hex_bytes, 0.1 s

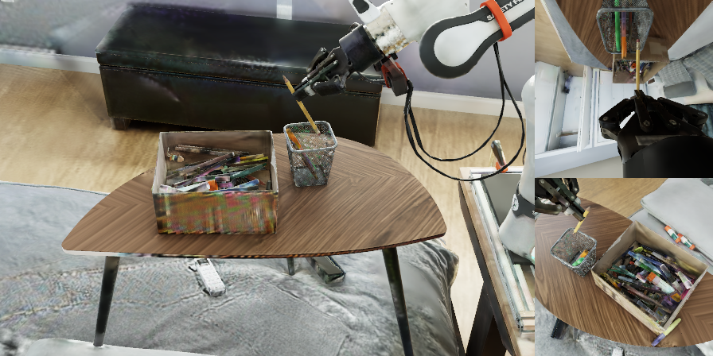R 70 726 1142, -79 60 -13, 17 1 -99, 7. Camera 960, 1 63 77, 100 -1 0

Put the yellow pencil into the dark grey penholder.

7F27DB8058087D8804FFF
